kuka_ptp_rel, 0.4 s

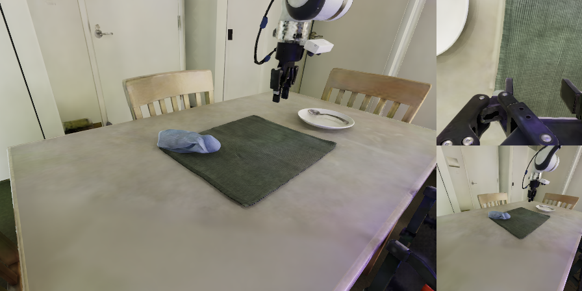R joints -32 33 22 -107 -15 137 -14, 625 -128 114, 0 1 -100, -18 98 1, 58. Camera 190 508 322, 67 -58 -47, -64 -77 4

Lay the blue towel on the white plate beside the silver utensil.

PTP_REL {A1 9.33, A2 2.46, A3 1.19, A4 3.60, A5 -1.56, A6 -1.40, A7 6.26}
GRIP(71.1)
